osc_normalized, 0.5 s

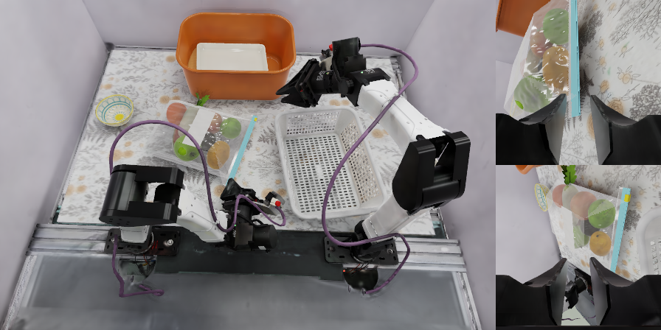R 370 -71 219, 42 71 -57, -18 -55 -81, 25. L 163 52 61, 98 -8 -16, -18 -54 -83, 28. Camera -180 20 853, 46 0 -89, 4 -100 2

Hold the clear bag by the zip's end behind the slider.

[-0.019, 0.008, 0.007, 0.003, -0.002, 0.013, 0.43, -0.159, 0.004, 0.208, -0.010, -0.002, 0.013, 0.39]
